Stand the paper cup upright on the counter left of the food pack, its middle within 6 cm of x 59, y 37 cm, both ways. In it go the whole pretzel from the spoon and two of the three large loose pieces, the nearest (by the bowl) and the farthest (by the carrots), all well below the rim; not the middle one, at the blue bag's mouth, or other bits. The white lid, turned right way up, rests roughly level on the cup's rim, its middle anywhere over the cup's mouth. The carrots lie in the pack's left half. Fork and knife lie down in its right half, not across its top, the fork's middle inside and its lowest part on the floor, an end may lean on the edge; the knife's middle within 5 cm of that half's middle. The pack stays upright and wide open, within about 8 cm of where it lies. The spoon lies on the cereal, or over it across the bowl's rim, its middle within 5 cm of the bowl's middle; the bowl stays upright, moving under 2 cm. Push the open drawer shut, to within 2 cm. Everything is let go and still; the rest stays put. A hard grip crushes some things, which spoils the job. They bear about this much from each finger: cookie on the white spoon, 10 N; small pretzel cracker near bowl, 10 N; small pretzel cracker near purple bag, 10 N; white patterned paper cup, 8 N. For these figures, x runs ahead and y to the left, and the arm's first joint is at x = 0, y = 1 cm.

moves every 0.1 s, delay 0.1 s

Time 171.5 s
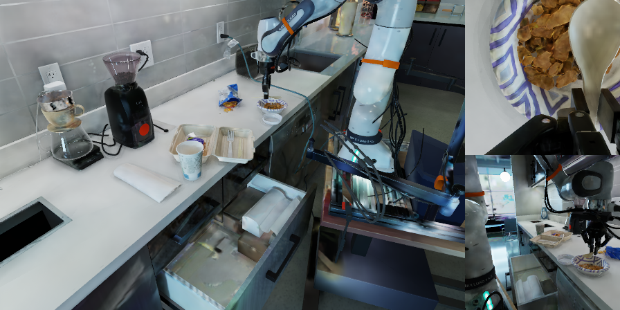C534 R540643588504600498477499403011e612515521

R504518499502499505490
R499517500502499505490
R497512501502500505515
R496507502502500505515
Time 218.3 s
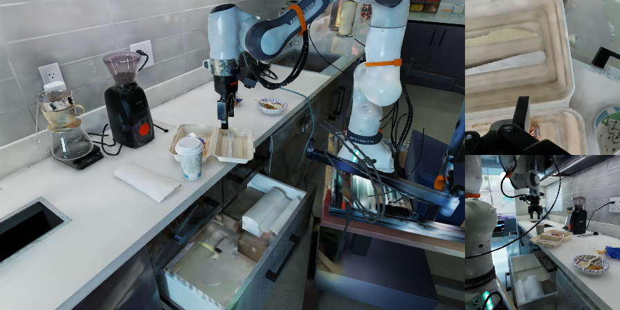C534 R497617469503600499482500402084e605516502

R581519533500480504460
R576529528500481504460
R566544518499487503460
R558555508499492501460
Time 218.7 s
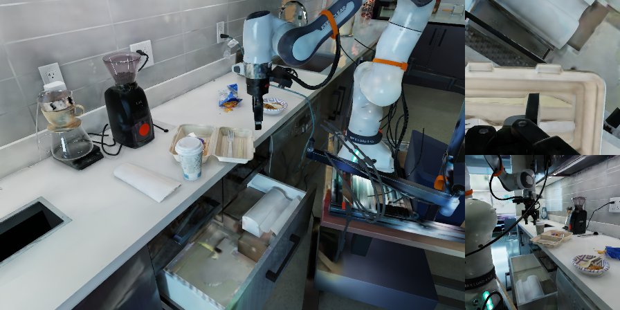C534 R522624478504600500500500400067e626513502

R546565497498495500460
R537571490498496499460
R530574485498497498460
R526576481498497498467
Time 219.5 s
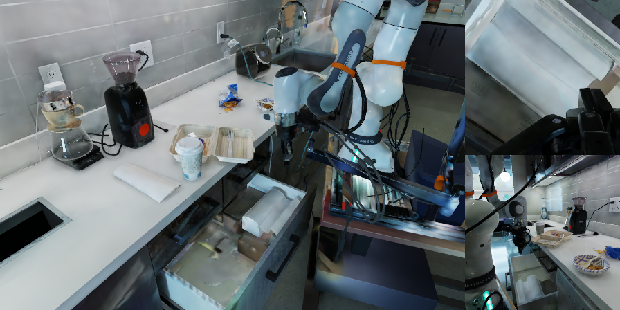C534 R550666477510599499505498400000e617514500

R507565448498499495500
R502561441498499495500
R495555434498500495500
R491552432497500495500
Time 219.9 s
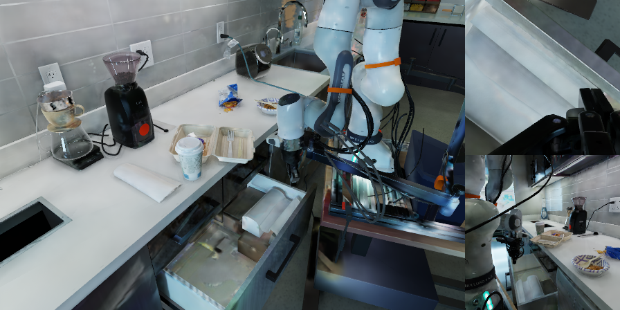C534 R556683466516599498506498400000e595520498

R488548434498500496500
R488546438498500496500
R488540446499500497500
R488535454
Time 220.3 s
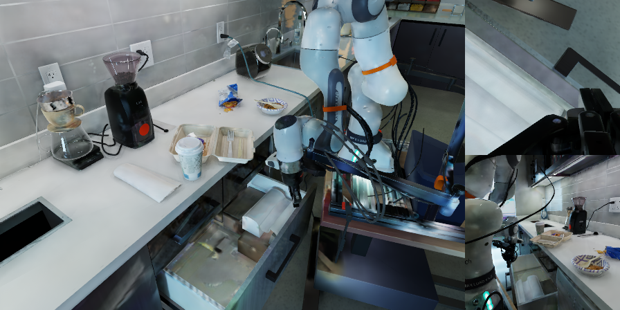C534 R557694450521598497505496400000e580529491

R488527465
R489521474499500500500
R489515482
R489511486
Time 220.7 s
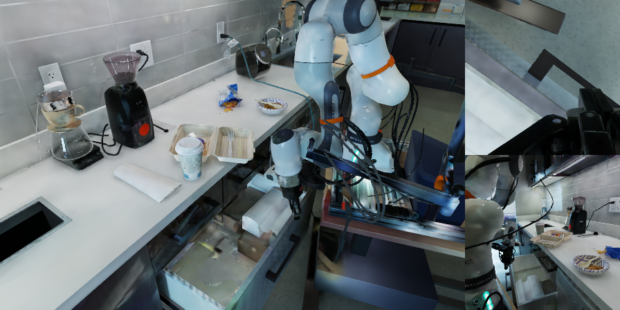C534 R557701442524597496504495400000e574535486

R490508488
R491507489
R491506489
R491506489
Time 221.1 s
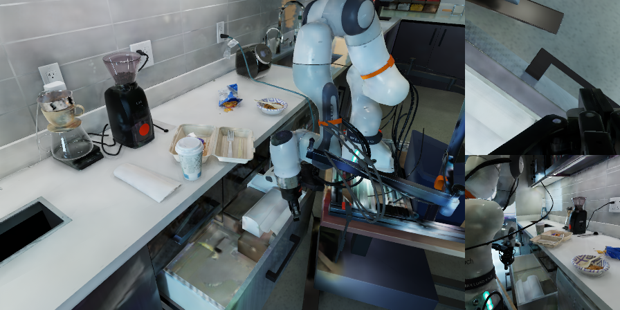C534 R556701442524597496504495400000e573537486

R493506490
R495506493
R498504496
R499502499
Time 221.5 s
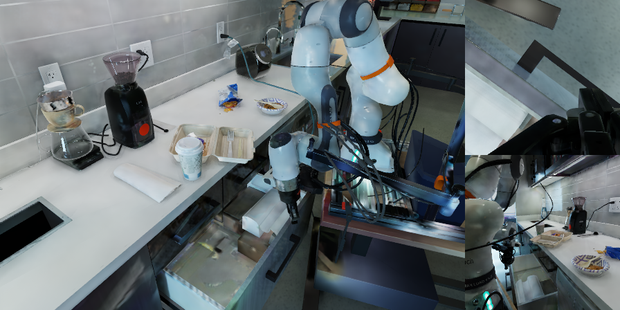C534 R554703439523597496505495400000e572538485

hold
R500498501
R500498501
R500498501
R501498501
R501498501
R501498501
R501498501
R501498501
R501498501
R500498501
R500498501
R501498501
R501498502
R501499502
R501499502
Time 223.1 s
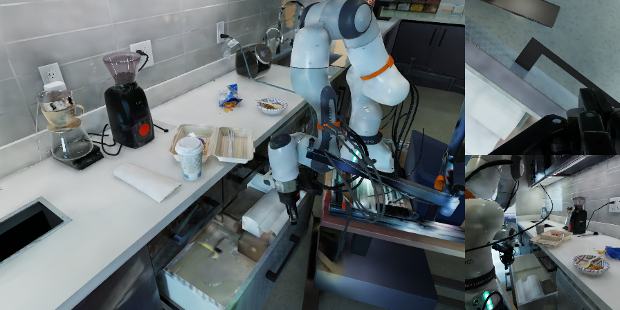C534 R554703439522597496505495400000e571539484

hold
hold
R504509493
R507517485
R508527480
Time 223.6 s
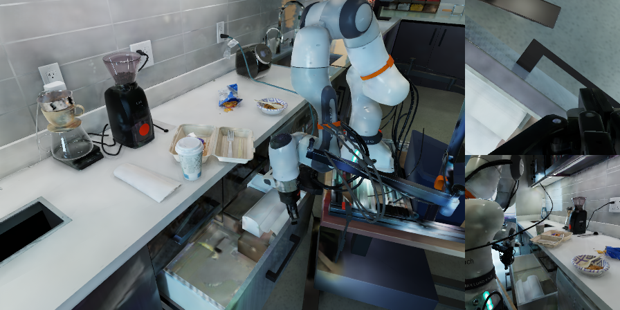C534 R554703439522597496505495400000e571539484

R508535478
R503541482
R499545487
R492540494
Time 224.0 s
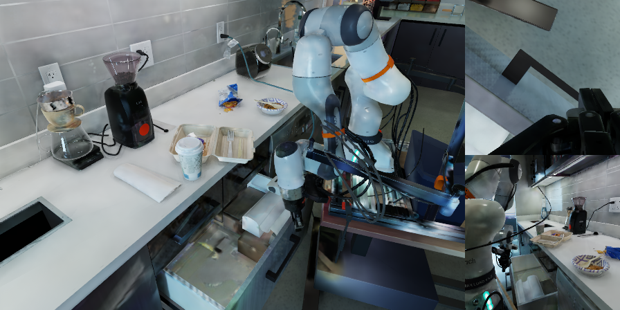C534 R558708435522598497505495400000e570543479

R488534498
R484525500
R483518501
R482513502
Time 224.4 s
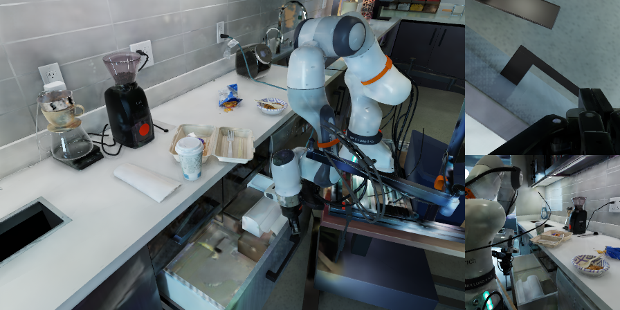C534 R556715436522598497504496400000e566549477

R483511503
R480510507500500500500
R477511511501501502500
R475512514503502503500
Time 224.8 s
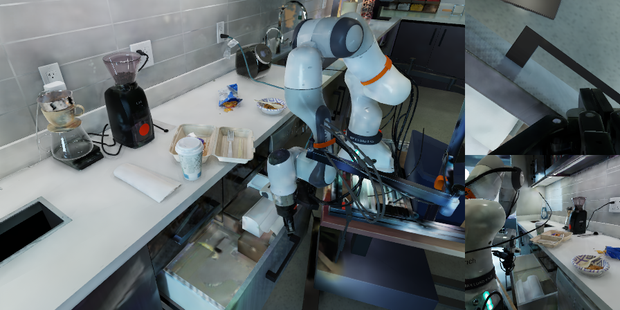C534 R551716437520598497503496400000e566549477

R469512518504503505500
R460512524506506510500
R453512528508508513500
R448512531509509515500
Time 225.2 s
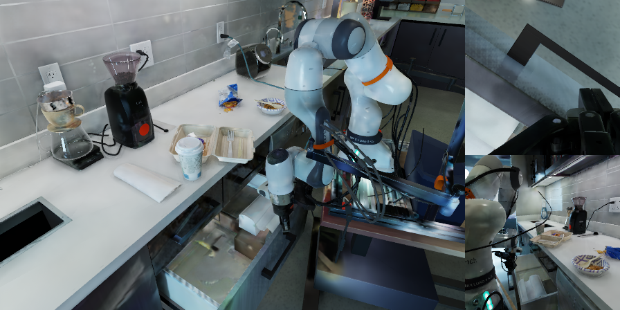C534 R547717440515599500499500400000e567549474

R447511532510509516500
R447511532510509516500
R448512531510509515500
R449513530510509515500
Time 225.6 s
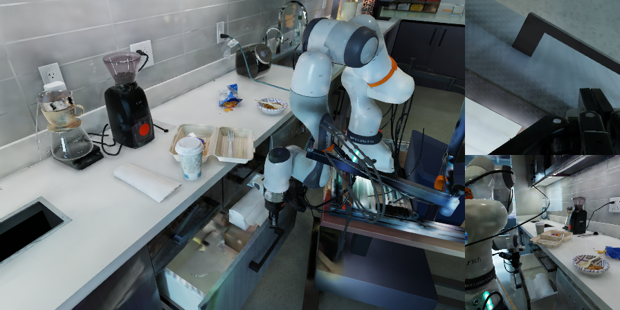C534 R534717449500600508489508401000e572550465

R450514530510510515500
R450515530510510516500
R450516530510510516500
R449516530510509516500
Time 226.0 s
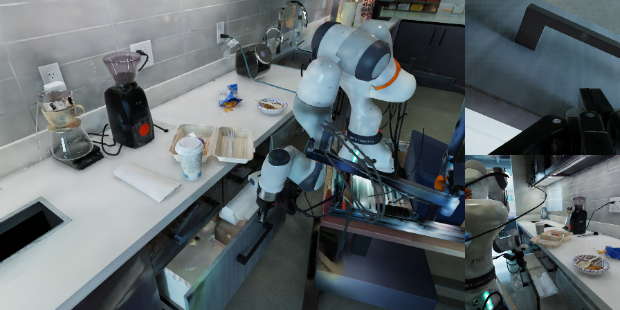C534 R522717457486597519476515404000e578555455

R449516531511509516500
R448516532511509516500
R447517533511509516500
R447517533511508516500
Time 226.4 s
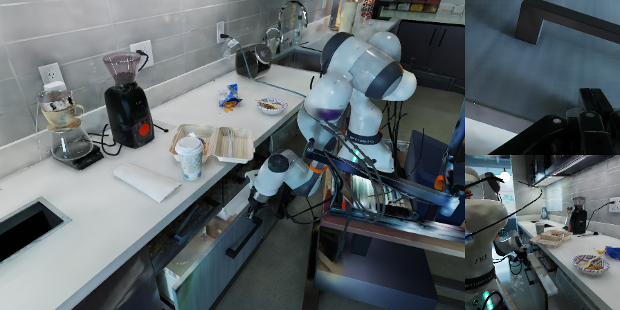C534 R512717463476593528465519408000e583562446

R448517533511508516500
R453517530510506513500
R460517526509505511500
R467516522507503507500
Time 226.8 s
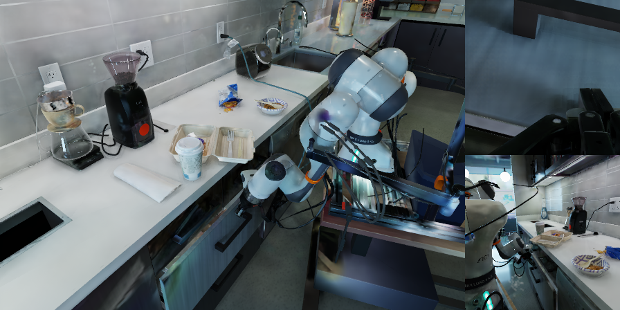C534 R501718470466586537454520413000e587572440

R473515518506502504500
R478514516505502502500
R482514514504502501500
R486513512504502500500
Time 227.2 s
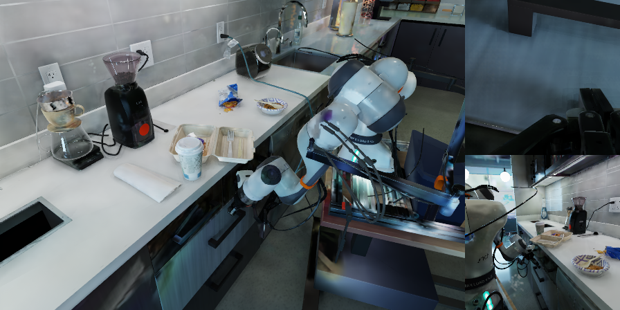C534 R495719474462583541451520415000e588579438

R490513510503501500500
R492513509503501499500
R493513509503501499500
R494513509503501499500
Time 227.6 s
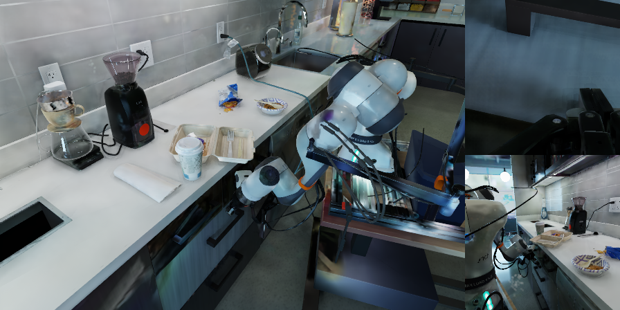C534 R493719474461582542450520415000e587580437

R494513509503501499500
R494512508
R495511508
R496509507
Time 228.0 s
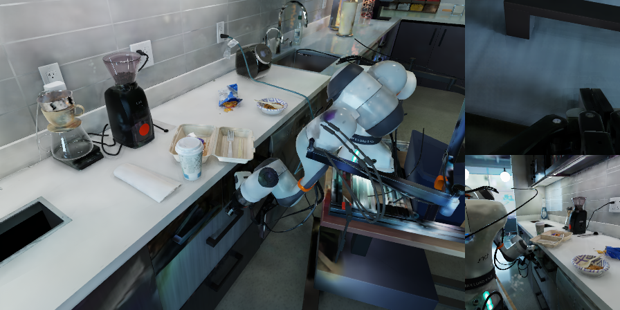C534 R493720475462582543450521416000e587581437

R497507507
R498505506
R498504506
R498504505
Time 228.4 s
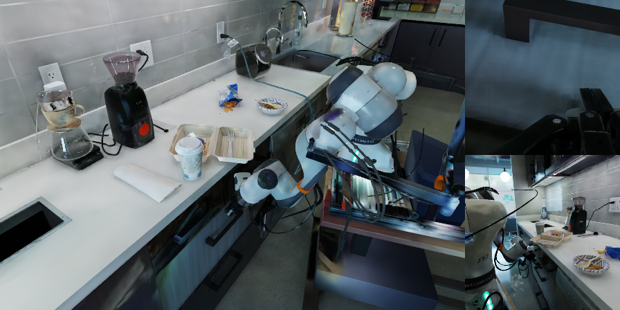C534 R492721475462581544450521416000e587583437

R498503505
R509504498499497496500
R520504492496495493500
R531504485494493489540
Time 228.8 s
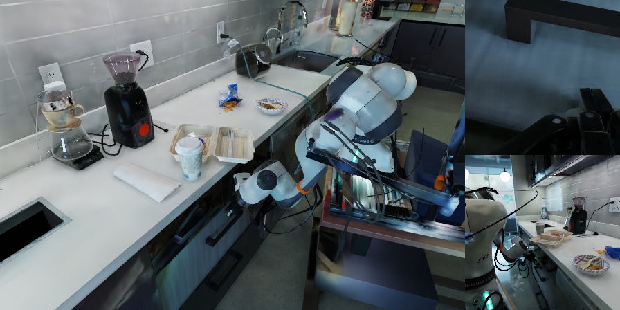C534 R492722476462581544451523416000e587583437

R541503476491492487540
R551497465487490484540
R558491458485488481540
R557486458485488482540
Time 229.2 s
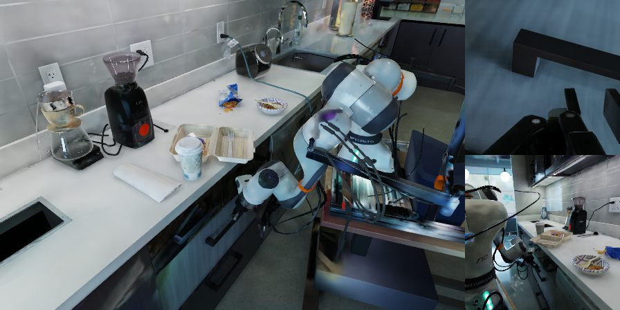C534 R500726472469587539459525412026e583579440

R553482460485488483540
R543481468487490487540
R536483474490492490535
R527486481492494494526
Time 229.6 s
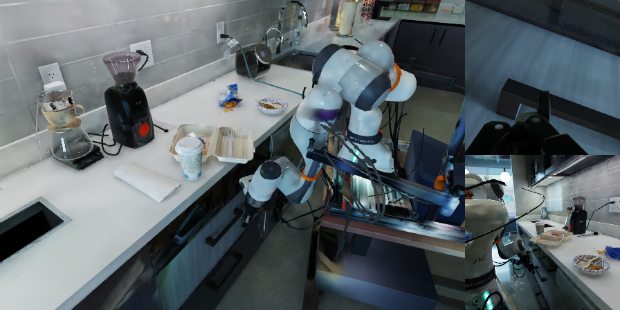C534 R511725465481594528470521407063e578568448

R522488485495496497517
R519490487496497498508
R517491487496497499500
R516492488496497499500
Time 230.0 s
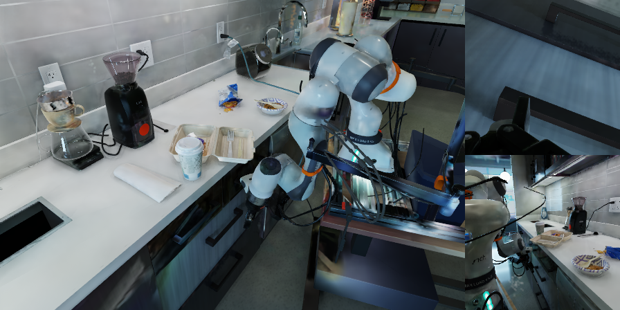C534 R513724463483595525472519406085e576564451

R515491488496497499500
R514492491497498499500
R510493495
R505495498
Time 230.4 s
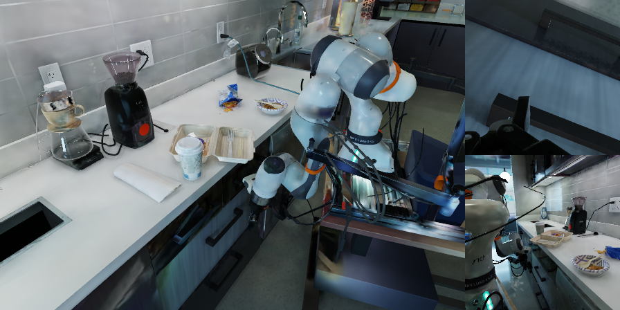C534 R516723460483596522475517405085e577562451

R501498500
R499501501
R498503501
R499504501
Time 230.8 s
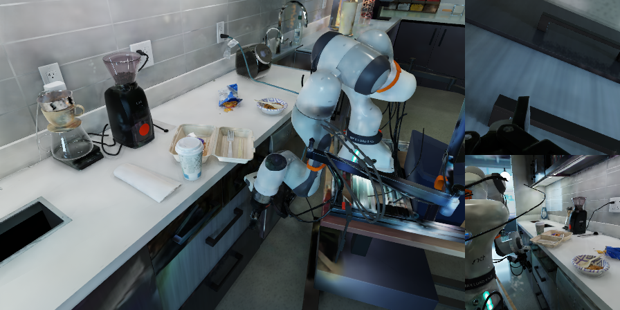C534 R518721460483596521475516405085e577560452

R499504500
R499503499
R499503500
R498503500
R498503500
R498503500
R498503500
R498502499
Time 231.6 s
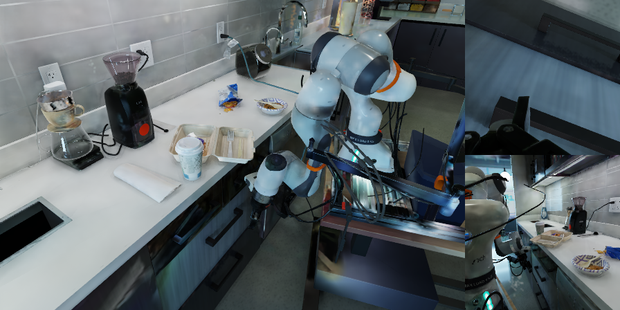C534 R518721460484596521475516405085e577560452

R497501499
R498500499
R498500499
hold
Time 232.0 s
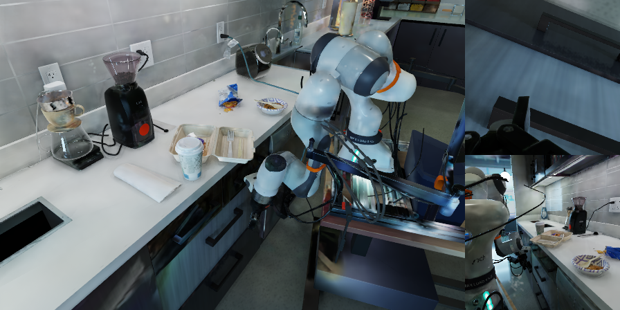C534 R517722460483596521475516405085e577561452

hold
hold
hold
hold
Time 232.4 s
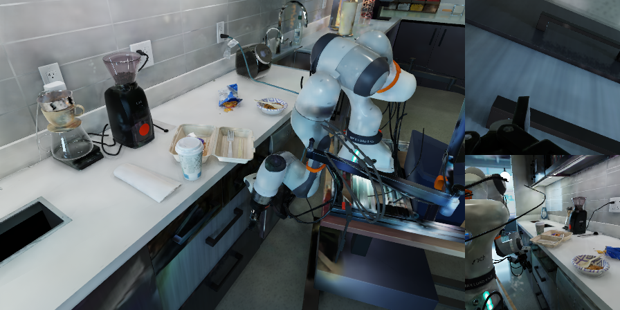C534 R517722460483596521475516405085e577561452

hold
hold
hold
hold
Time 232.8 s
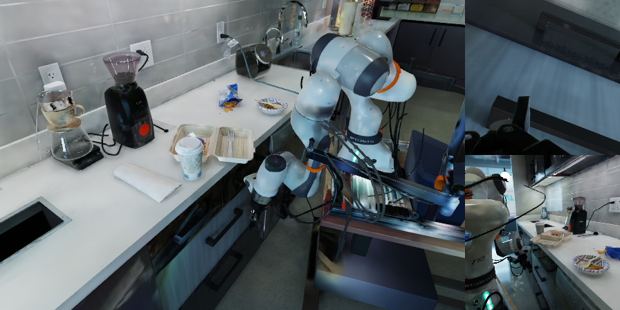C534 R517722460483596521475516405085e577561452

hold
hold
hold
hold
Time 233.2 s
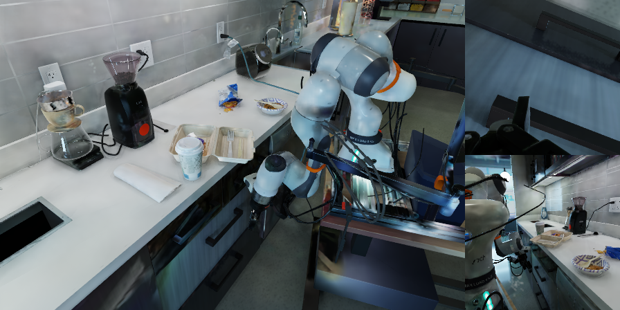C534 R517722460483596521475516405085e577561452

done
